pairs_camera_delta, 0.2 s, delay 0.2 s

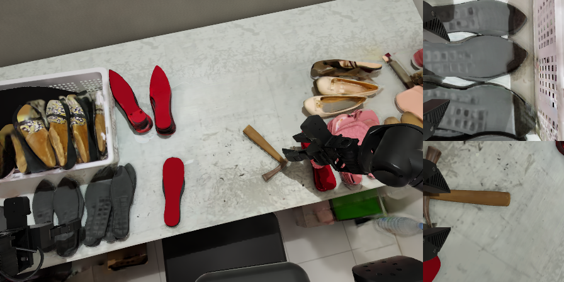R 265 14 878, -34 -5 94, 67 -72 20, 52. L -461 259 830, -3 7 100, 99 -13 4, 83. Camera 958, 0 -23 -97

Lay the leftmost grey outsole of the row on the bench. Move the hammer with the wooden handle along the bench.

R: position x=-15 y=+13 z=+7 rotation rx=+0.4 ry=+1.2 rz=+1.7 grip=-1 | L: position x=-9 y=+4 z=+4 rotation rx=-2.6 ry=+0.5 rz=+0.4 grip=-1
